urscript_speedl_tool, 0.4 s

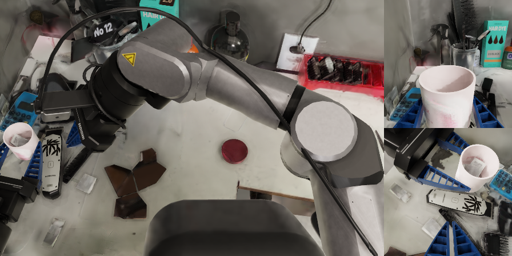R -209 723 379, -60 79 -13, -34 -10 94, 4. L -307 749 384, 20 0 98, 98 0 -20, 53. Camera 857, 1 87 49, 100 -1 0

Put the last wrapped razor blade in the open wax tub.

speedl(in_tool([-0.036, -0.026, 0.056, -0.19, -0.31, 0.56]), a=5) # right
rq_move(199) # right
speedl(in_tool([-0.001, 0.008, -0.115, 0.00, 0.00, 0.00]), a=5) # left
rq_move(226) # left
